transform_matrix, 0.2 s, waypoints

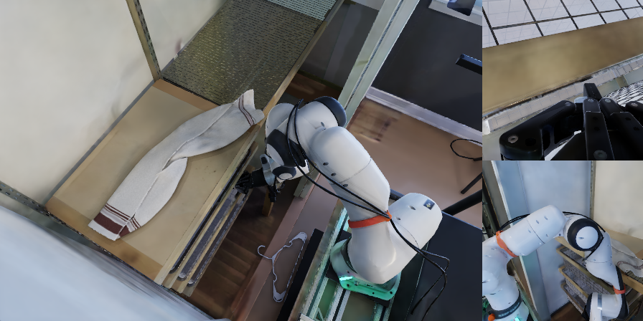R 514 -118 -335, 74 49 -46, -30 86 42, 0. Camera 247 318 920, 20 -40 -89, -89 -45 0
matrix: -0.601 -0.303 0.740 0.514 0.168 0.857 0.487 -0.118 -0.781 0.417 -0.464 -0.335; gripper: 0.000

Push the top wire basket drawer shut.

matrix: -0.613 -0.307 0.727 0.514 0.166 0.850 0.500 -0.112 -0.772 0.428 -0.470 -0.344
